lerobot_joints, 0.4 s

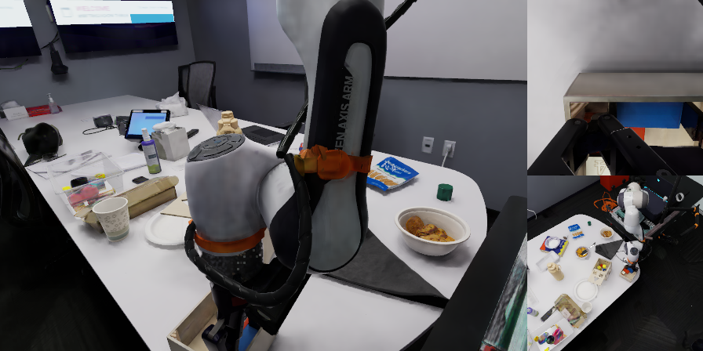R joints 39 39 5 -128 -18 168 44, 350 376 32, -1 1 -100, -26 96 1, 59. Camera 68 550 483, 68 -60 -42, -68 -73 -8
{"j1.pos": 38.7, "j2.pos": 39.4, "j3.pos": 5.4, "j4.pos": -128.2, "j5.pos": -17.8, "j6.pos": 168.1, "j7.pos": 44.0, "grip.pos": 68}

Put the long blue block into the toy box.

{"j1.pos": 38.9, "j2.pos": 39.1, "j3.pos": 5.3, "j4.pos": -128.6, "j5.pos": -17.9, "j6.pos": 168.1, "j7.pos": 44.1, "grip.pos": 22}
